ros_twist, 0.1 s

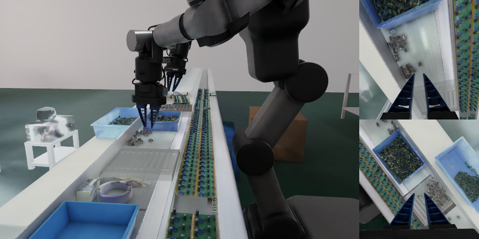R 367 -194 135, 19 26 -95, 82 -58 0, 24. L 396 208 66, 3 -5 -100, -96 27 -4, 21. Camera 203 1094 311, 9 -97 -24, -100 -10 0

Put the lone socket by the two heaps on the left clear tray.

right_twist: {linear: {x: 0.000, y: 0.000, z: 0.000}, angular: {x: 0.00, y: 0.00, z: 0.00}}
right_gripper: {position: 0.025}
left_twist: {linear: {x: -0.006, y: -0.003, z: -0.015}, angular: {x: 0.14, y: 0.10, z: -0.17}}
left_gripper: {position: 0.021}
